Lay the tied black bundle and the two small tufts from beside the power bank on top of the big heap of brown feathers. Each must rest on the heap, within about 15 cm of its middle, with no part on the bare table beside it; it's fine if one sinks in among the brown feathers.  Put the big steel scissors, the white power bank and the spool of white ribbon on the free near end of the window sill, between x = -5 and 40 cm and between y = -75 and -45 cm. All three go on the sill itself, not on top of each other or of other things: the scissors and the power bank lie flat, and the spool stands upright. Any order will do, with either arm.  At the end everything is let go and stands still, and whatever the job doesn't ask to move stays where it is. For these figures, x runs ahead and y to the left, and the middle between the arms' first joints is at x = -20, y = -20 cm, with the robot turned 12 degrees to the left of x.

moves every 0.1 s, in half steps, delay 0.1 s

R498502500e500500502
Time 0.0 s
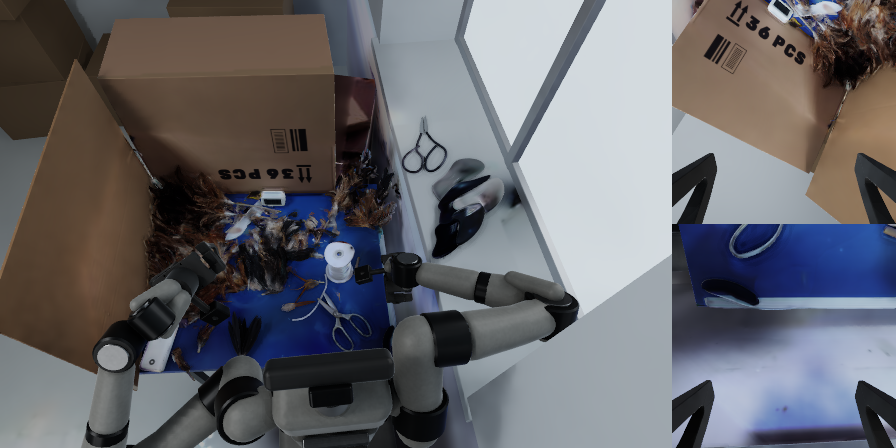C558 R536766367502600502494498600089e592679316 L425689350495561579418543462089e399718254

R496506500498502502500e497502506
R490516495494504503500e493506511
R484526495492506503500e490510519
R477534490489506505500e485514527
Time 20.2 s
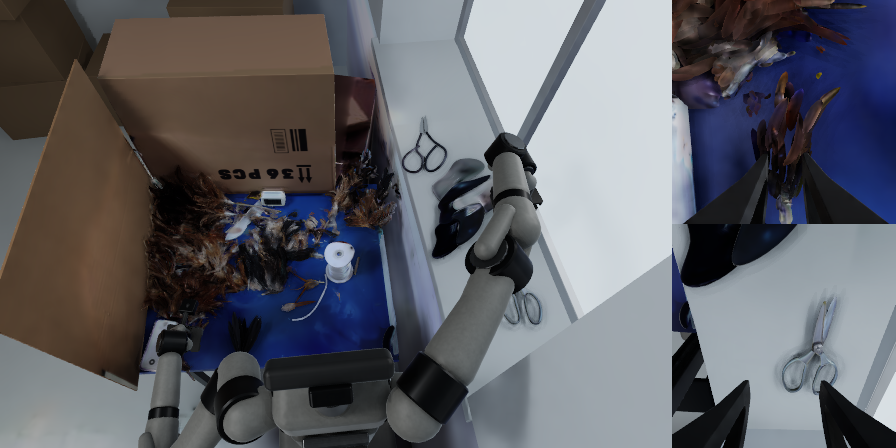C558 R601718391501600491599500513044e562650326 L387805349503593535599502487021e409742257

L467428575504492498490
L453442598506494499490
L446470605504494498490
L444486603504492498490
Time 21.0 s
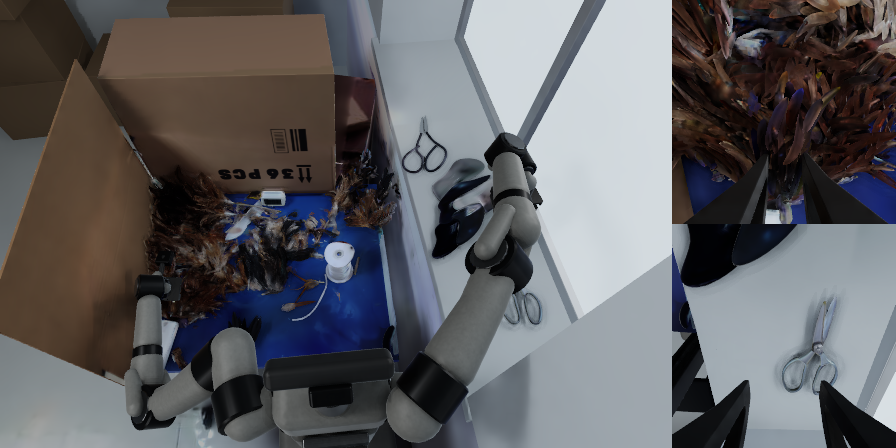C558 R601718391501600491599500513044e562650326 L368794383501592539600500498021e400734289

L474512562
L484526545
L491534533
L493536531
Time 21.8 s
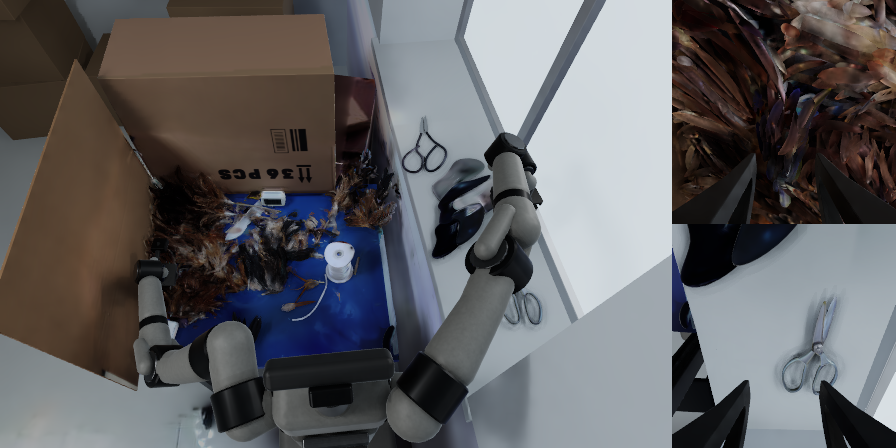C558 R601718391501600491599500513044e562650326 L362802394499592540600501500040e403730305

L504500504
hold
L504502502
L504504500
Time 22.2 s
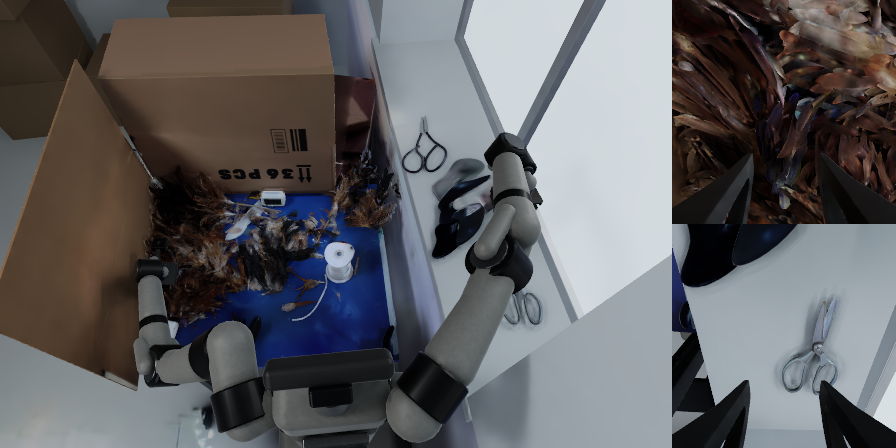C558 R601718391501600491599500513044e562650326 L362801395500592540600501499041e403730306

hold
hold
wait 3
L503456484502498500500
L507414469502494500500
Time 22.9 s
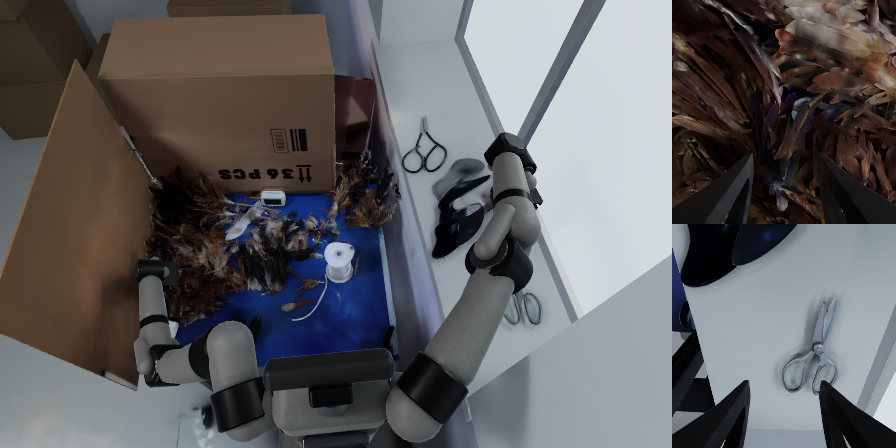C558 R601718391501600491599500513044e562650326 L365800394501592540600500498041e403731302

L507428426508480501505
L504474388510466503505
L527530358504462498507
L548556354501464490505
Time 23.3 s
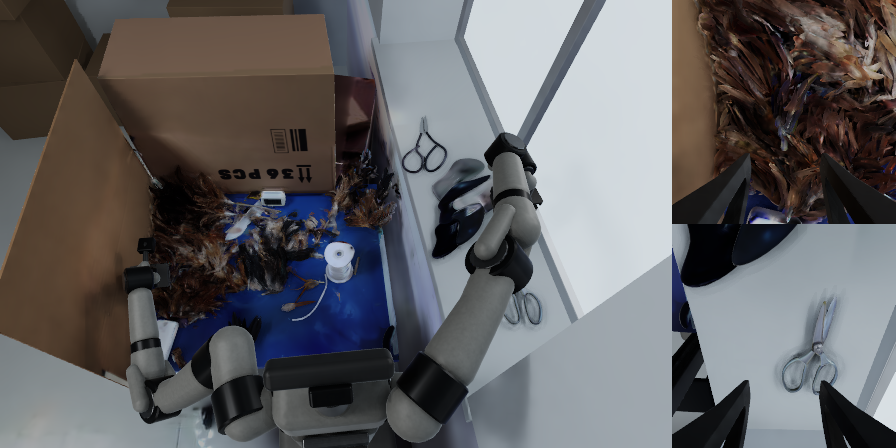C558 R601718391501600491599500513044e562650326 L365787378491587548599501517046e406741285

L543532367507464493507
L528508376510462499505
L529510378510462497506
L534522373511464495500
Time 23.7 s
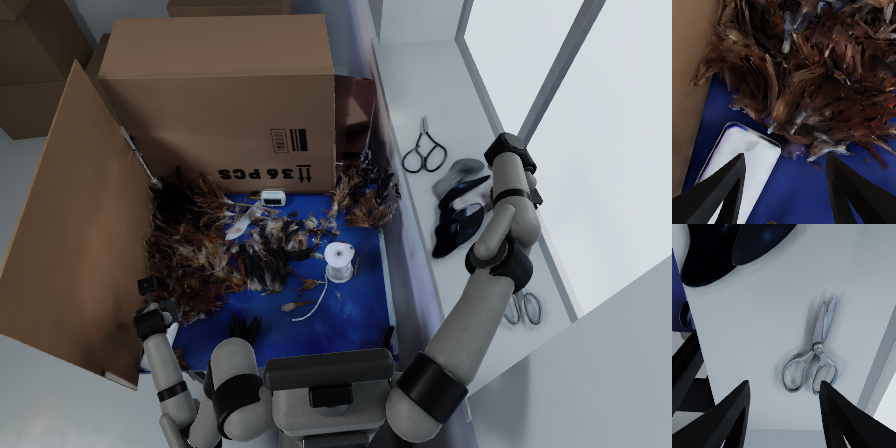C558 R601718391501600491599500513044e562650326 L372790355482584551592496540052e426755267

L529532380508464497505
L524532398508468499500
L520534413508470497500e591504452
L514534419508470499500e582498457
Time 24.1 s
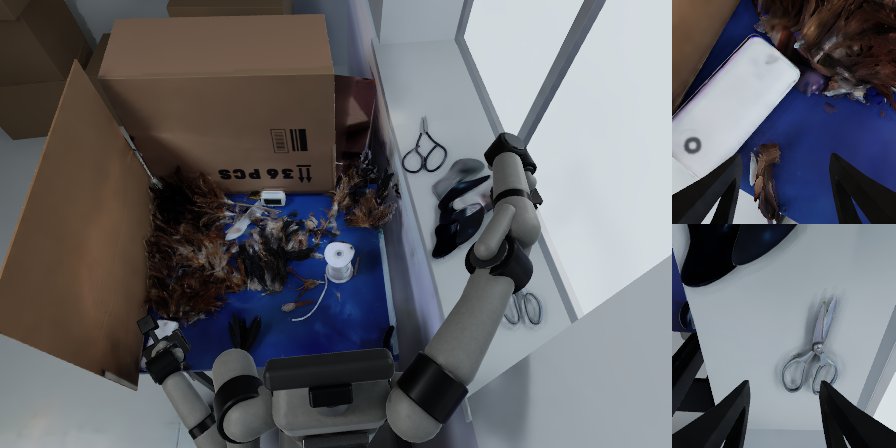C558 R601718391501600491599500513044e562650326 L377797334472580552579489560056e448760256

L509524447502482500500
L503510472498492502500
L492492495
L492490501
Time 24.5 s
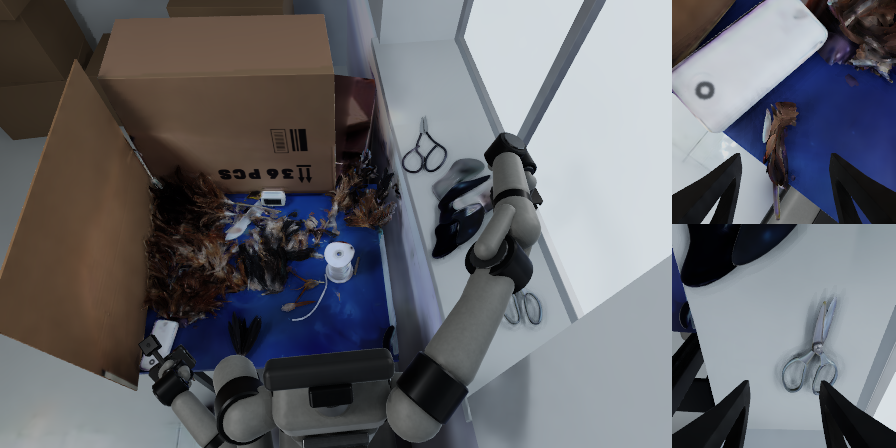C558 R601718391501600491599500513044e562650326 L379801328470581551576488564056e455760253

L494492499
L494492497
L496494498
L496496498
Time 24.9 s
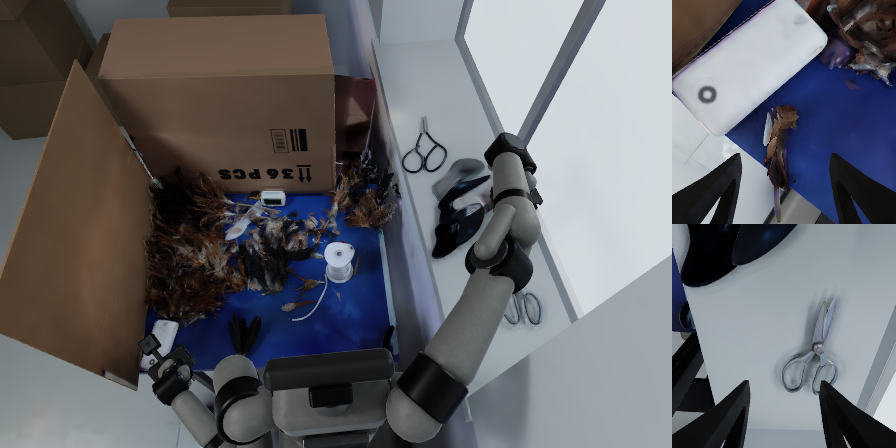C558 R601718391501600491599500513044e562650326 L378800328469581551576489564056e455760253

hold
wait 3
L493532505492500503496
L489566511483500506500
L494582518484500504495
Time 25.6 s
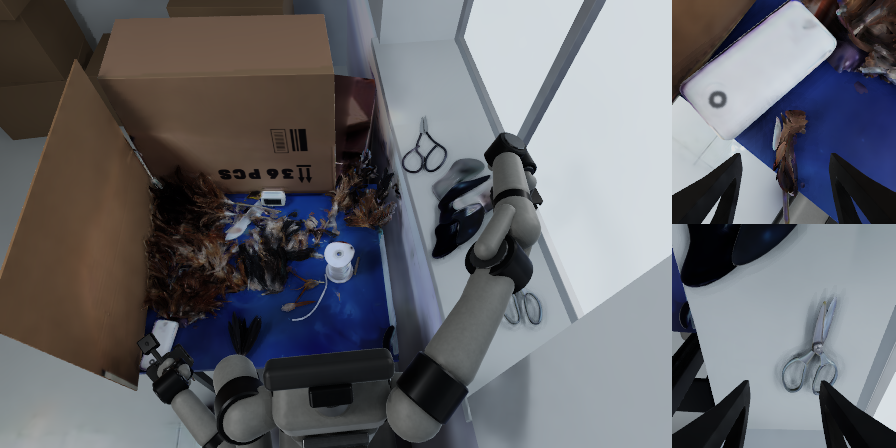C558 R601718391501600491599500513044e562650326 L377805329466582546576495565053e453760254

L493570511486500505500
L495556508492500501500
L502548504
L502528500
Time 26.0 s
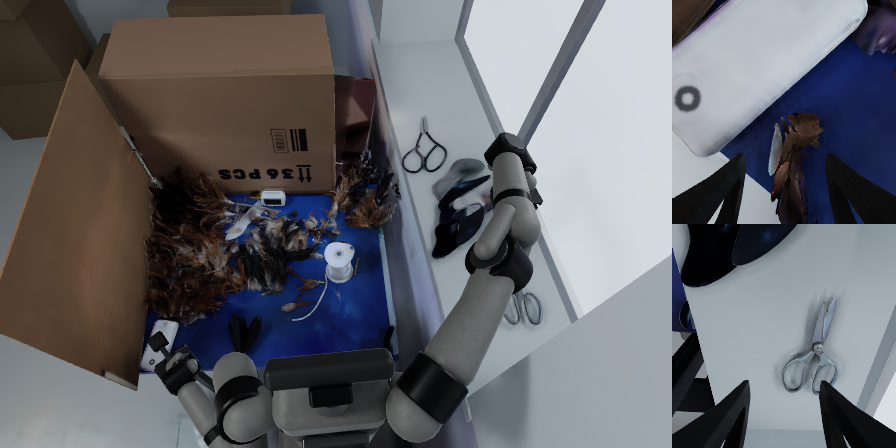C558 R601718391501600491599500513044e562650326 L375816330464584541575500566051e451761256

L504514500
L504506502500502500460
L504506502500502500460
L506508501500500498462
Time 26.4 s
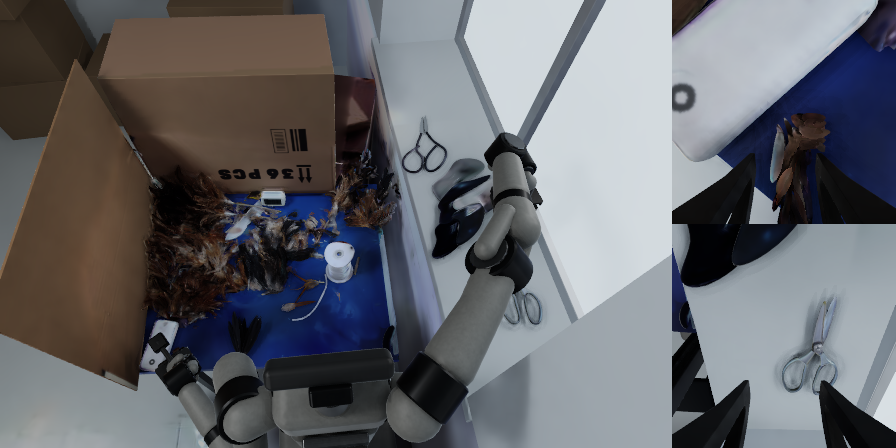C558 R601718391501600491599500513044e562650326 L375816331463583541576501565018e451761256

L508508501500500498482
L506508501500500498490
L504504500500500498490
L502502500500500500490
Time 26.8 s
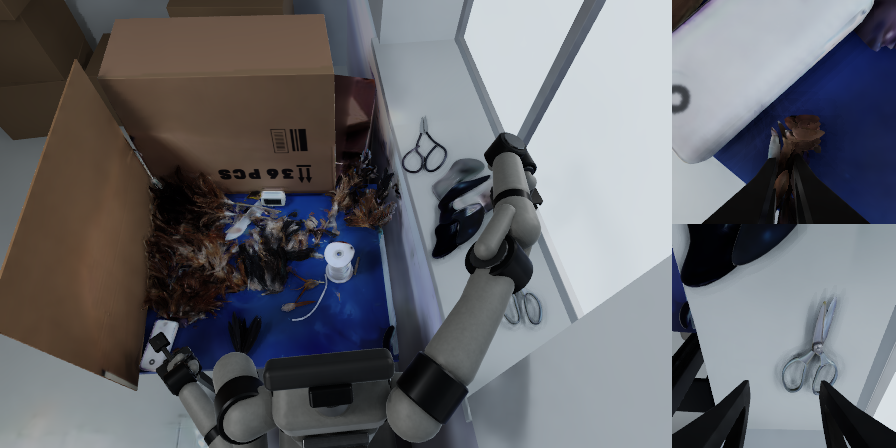C558 R601718391501600491599500513044e562650326 L375817331464584541576500565010e450761256

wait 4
L499456508498512498490
L499410516494526497491
L490384539494536499491
L490392561494540501491
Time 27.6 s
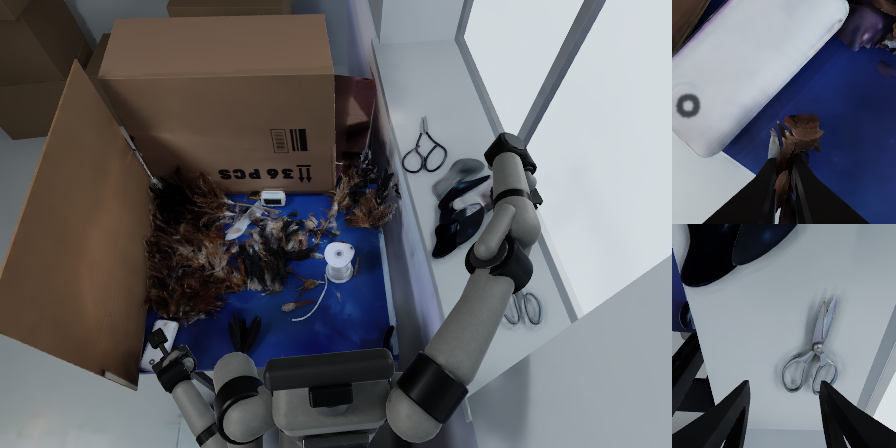C558 R601718391501600491599500513044e562650326 L375806332471586541583502555010e442759255

L492420588494540497491
L486438603494538499491
L485466615494536499491
L491486616494534497491
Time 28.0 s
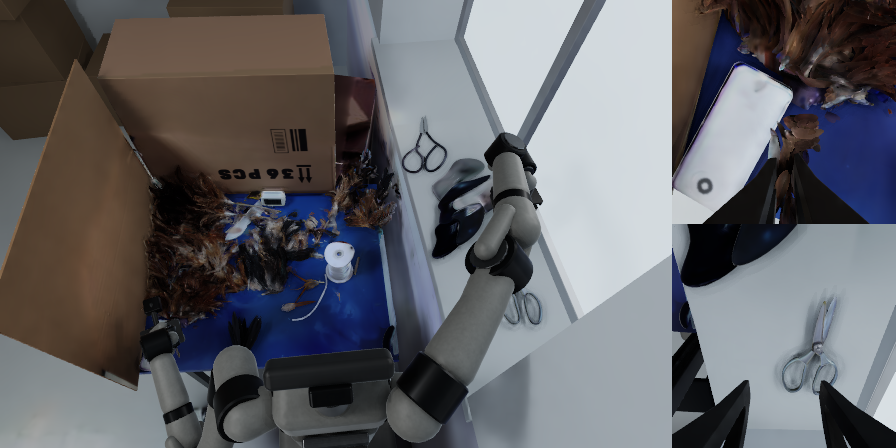C558 R601718391501600491599500513044e562650326 L374794352483588544595503531010e421752263

L485490615494532497491
L483484619496532500491e409428588
L479480621498530502491
L477480616498530500491
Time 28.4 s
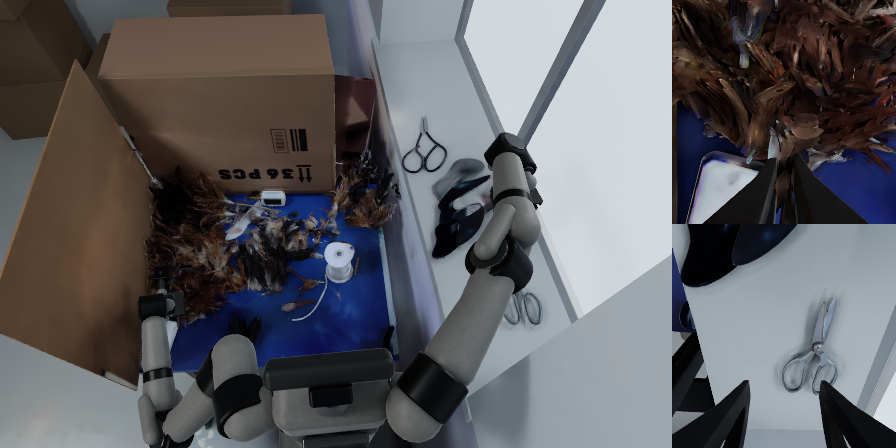C558 R601718391501600491599500513044e562650326 L373796374495591542600501510010e405741280

L481488599498526500491
L476490582498520502491
L484500563500510500491
L491510549
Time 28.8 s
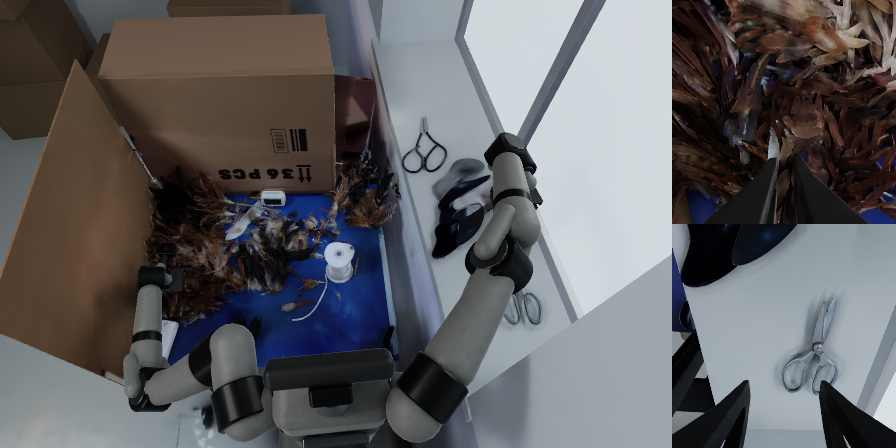C558 R601718391501600491599500513044e562650326 L369797390501592539600501495010e399730296

L496520542
L507534535
L508520521502500498523
L507504509502500498523
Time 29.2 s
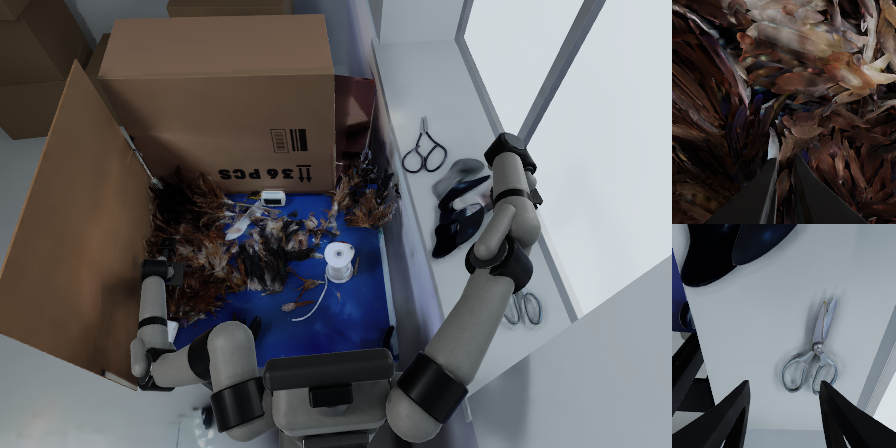C558 R601718391501600491599500513044e562650326 L368803395500592539600501496012e401728303

L506496505502500498519
L503494506
L503496506
L502496504
